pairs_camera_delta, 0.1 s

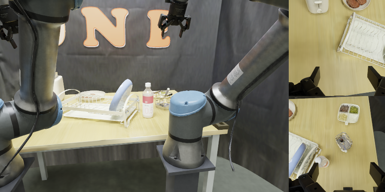R 134 -297 890, -11 70 71, 99 -2 17, 87. L -534 -224 802, 9 78 62, 98 -16 6, 82. Camera 398, 0 -96 -28

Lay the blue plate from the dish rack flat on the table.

L: position x=+71 y=+12 z=+29 rotation rx=-4.7 ry=+8.7 rz=-7.1 grip=-14
